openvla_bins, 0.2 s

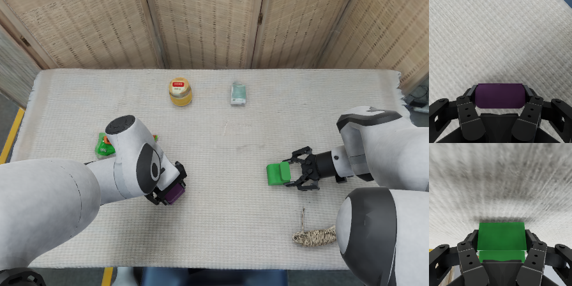R 236 99 868, -78 27 57, 4 92 -39, 59. L -126 156 829, 24 60 76, -68 66 -31, 59. Camera 866, -1 -39 -92

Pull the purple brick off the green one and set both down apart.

128 129 130 128 127 125 59 127 131 132 127 128 127 56
